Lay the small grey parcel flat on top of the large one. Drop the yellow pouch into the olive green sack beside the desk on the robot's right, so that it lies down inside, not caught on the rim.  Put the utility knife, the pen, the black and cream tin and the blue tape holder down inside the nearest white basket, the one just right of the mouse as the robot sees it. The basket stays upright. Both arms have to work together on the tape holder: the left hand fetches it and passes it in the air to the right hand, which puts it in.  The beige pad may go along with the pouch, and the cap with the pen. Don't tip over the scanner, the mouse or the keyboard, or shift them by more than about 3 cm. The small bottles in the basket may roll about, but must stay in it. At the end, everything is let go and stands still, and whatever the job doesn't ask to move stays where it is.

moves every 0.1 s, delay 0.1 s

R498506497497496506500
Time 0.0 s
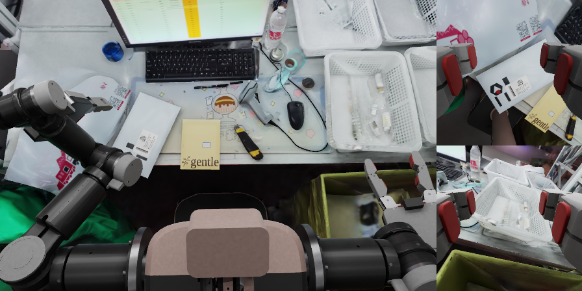C576 R627719295496534594596474513104e588718185 L398733331499595532576480562104e425688288

R497514493493493512500
R494520490490489517500
R492523488488487521500
R492525487487487522500
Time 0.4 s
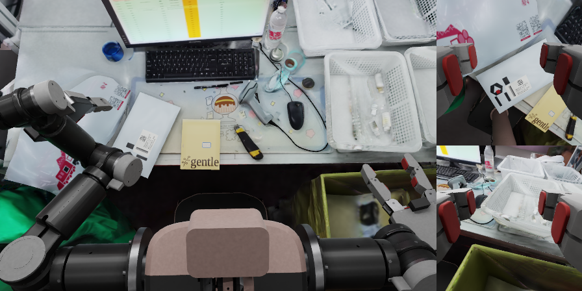C576 R624727291469542585595507531106e610713180 L398733331499595532576480562105e425688288

R493526487488486522500e564492507
R493525488488486522500e562497518
R494524489488487522500
R492525488487487523500
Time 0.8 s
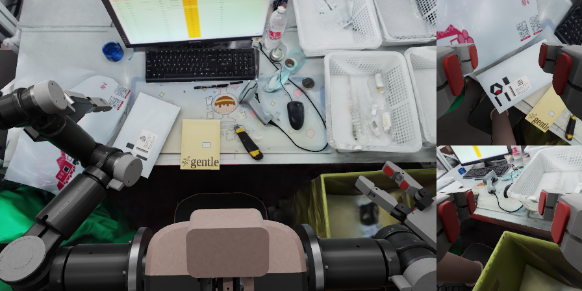C576 R621736286441541570580540544106e632709184 L398733331499595532576480562106e425688288

R491525488487486523500
R479526490485489523500
R470526493482493522500
R459523496481497518500
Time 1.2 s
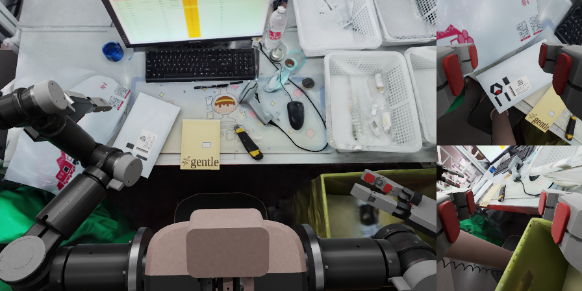C576 R609747281418529548550577539106e645709193 L398733331499595532576480562106e425688288

R452521498481500515500
R450516500483502511500
R449514501482504509500
R449514501483505507500e469511484
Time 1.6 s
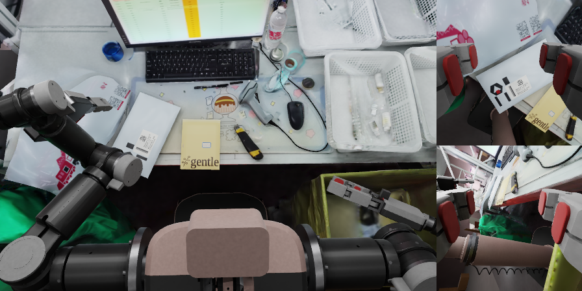C576 R590752282415528544538591517106e640713192 L398733331499595532576480562104e425688288

R448512501484505506500e467510485
R448512503483506506500
R449512503483506507500
R448512502484505507500
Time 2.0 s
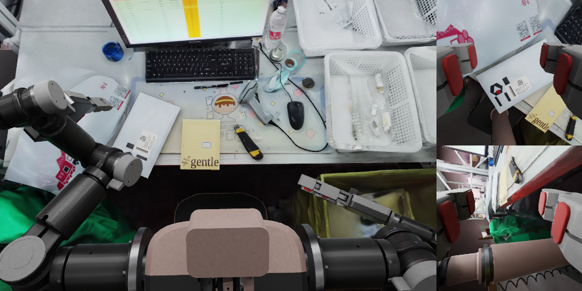C576 R567758283416531544529595489106e627717186 L398733331499595532576480562104e425688288

R449513503483505506500
R448512502483505506500
R449512503484505506500e468509498
R448512502484505506500e466511501
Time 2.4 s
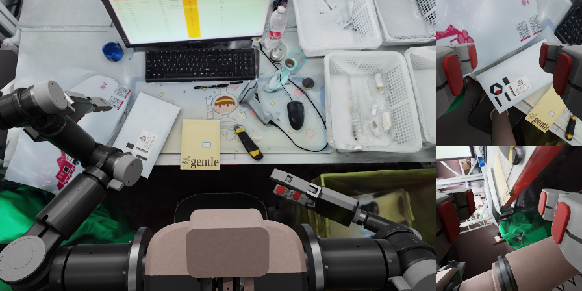C576 R545763283416535541519590461106e616720184 L398733331499595532576480562106e425688288

R448512504483506506500
R448512502483505506500
R448512502484505506500
R449513503484506506500e458505508
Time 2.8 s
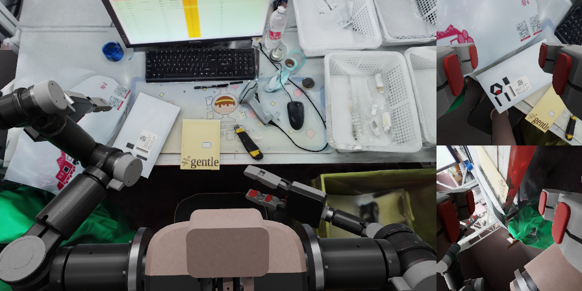C576 R522768284416538539507578438106e602724185 L398733331499595532576480562106e425688288

R449512503483506506500e460504509
R449512505483506506500
R448512503484505506500
R450512508485505506500
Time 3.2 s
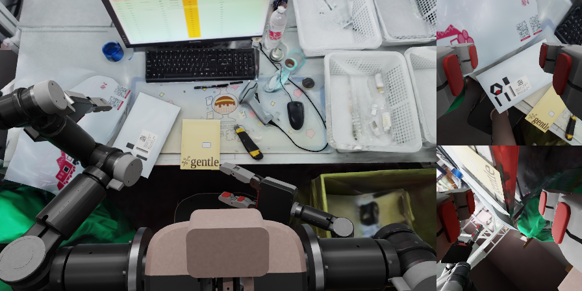C576 R497774286416540536492558419106e585726191 L398733331499595532576480562106e425688288

R450512511486505506500e478505519
R462511521492503503500e492513525
R473511527
R487507516
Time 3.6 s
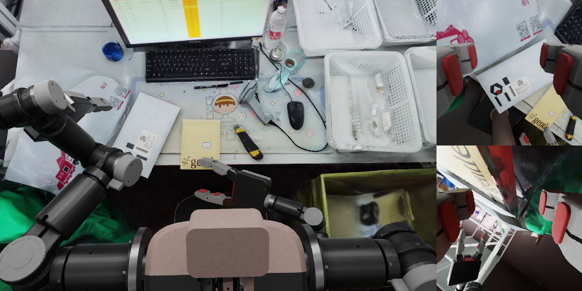C576 R482777294415540535487549414106e578728197 L398733331499595532576480562104e425688288

R497503503
R500503498
R501503498
R501503499
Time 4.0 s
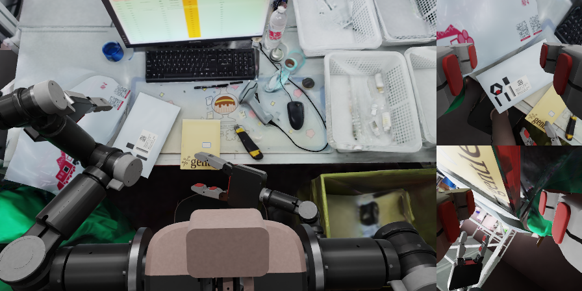C576 R481777296415540535487549414106e576729201 L398733331499595532576480562105e425688288

R501503498
R500502498
hold
hold
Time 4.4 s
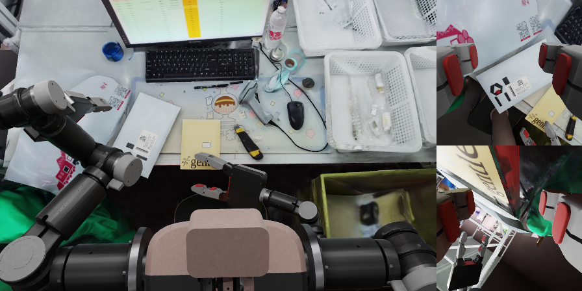C576 R481777295415540535487549414106e576729201 L398733331499595532576480562105e425688288

hold
hold
hold
hold
